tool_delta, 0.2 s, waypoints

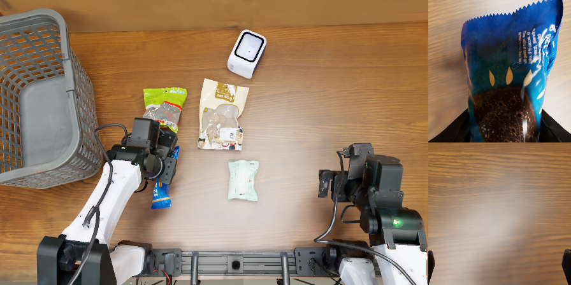R 291 761 176, -1 83 56, 100 0 2, 99. L -164 837 207, 13 98 15, 96 -8 -27, 45. Camera 904, -3 95 33, 100 3 0

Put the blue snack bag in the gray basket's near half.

R500500500500500500501 L511501489500506500496
